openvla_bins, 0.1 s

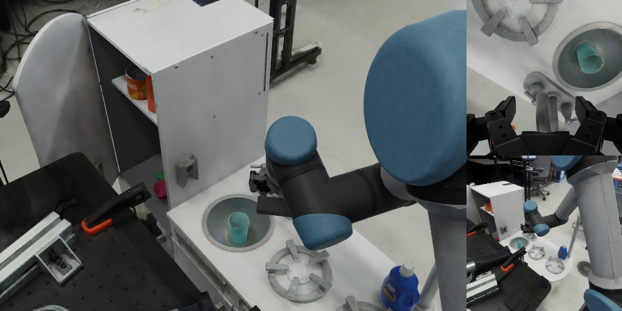R 103 79 1020, 6 36 93, -99 -10 11, 68. Camera 914, 0 -71 -70

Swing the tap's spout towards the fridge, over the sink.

127 127 133 128 128 128 205
